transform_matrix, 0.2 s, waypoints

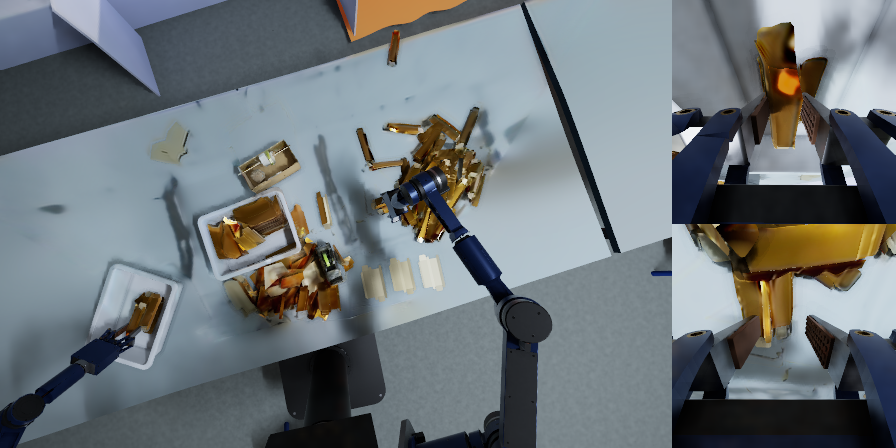R 606 -356 44, 0 0 -100, -98 -17 0, 47. L 375 599 84, 28 -17 -94, 51 86 0, 31. Camera 515 -140 1133, 7 -2 -100, -20 -98 0
right matrix: 0.174 -0.985 0.003 0.606 -0.985 -0.174 -0.005 -0.356 0.005 -0.002 -1.000 0.044; gripper: 0.047
left matrix: -0.814 0.507 0.283 0.375 0.477 0.862 -0.171 0.599 -0.330 -0.005 -0.944 0.084; gripper: 0.031

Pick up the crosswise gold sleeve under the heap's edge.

right matrix: 0.177 -0.984 0.003 0.605 -0.984 -0.177 -0.002 -0.355 0.002 -0.002 -1.000 0.035; gripper: 0.048
left matrix: -0.816 0.513 0.267 0.374 0.487 0.859 -0.161 0.598 -0.312 -0.001 -0.950 0.071; gripper: 0.000
